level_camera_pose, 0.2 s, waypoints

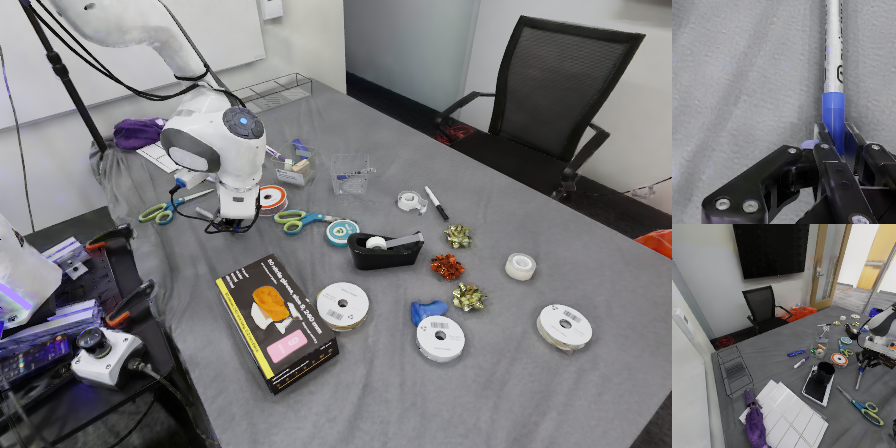R -280 592 654, -32 91 25, 60 0 80, 15. Camera 612, -3 67 74, 100 5 0
R430648414468591525560500580015

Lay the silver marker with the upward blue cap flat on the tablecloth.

R430648414467591524560500580036
